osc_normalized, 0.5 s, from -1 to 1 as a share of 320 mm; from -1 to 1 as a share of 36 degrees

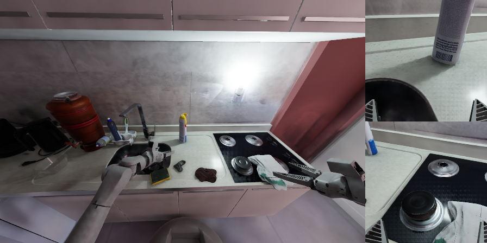R 349 -478 188, 75 30 -59, 37 -93 0, 118. L 583 146 64, 77 -34 -54, -34 -93 11, 118. Base. Camera 54 26 660, 84 -1 -54, 0 -100 0

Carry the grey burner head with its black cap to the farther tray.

[0.000, 0.000, 0.000, 0.000, 0.000, 0.000, -1.00, -0.191, 0.412, -0.155, 0.209, 0.148, 0.151, -1.00, 0.000, 0.000, 0.000]
